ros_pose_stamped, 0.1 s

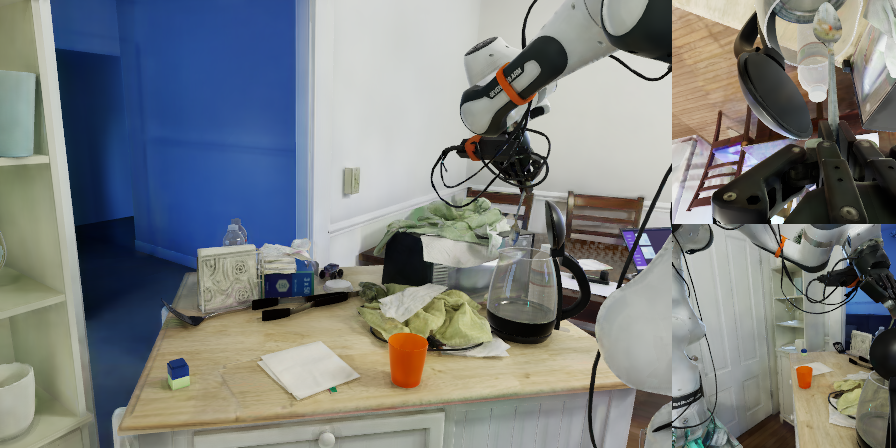R 323 -545 355, -22 -51 -83, 93 -37 -2, 9. Camera 85 557 493, 56 -80 -22, -82 -57 2
pose: {position: {x: 0.3229, y: -0.5453, z: 0.3549}, orientation: {x: 0.792, y: 0.539, z: -0.242, w: 0.155}}
gripper: {position: 0.0088}

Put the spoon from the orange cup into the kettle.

pose: {position: {x: 0.3289, y: -0.5664, z: 0.3526}, orientation: {x: 0.792, y: 0.532, z: -0.248, w: 0.168}}
gripper: {position: 0.0003}
